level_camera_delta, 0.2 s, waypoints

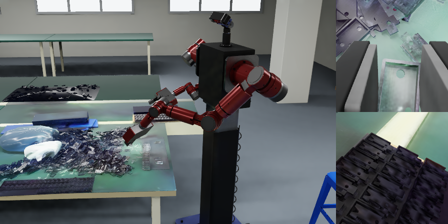R -97 761 2205, -85 41 -33, -46 -28 84, 78. L -207 784 1683, -52 76 38, 59 0 80, 18. Camera 855, 0 34 94, 100 0 0

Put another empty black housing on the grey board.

L504488497500501500496
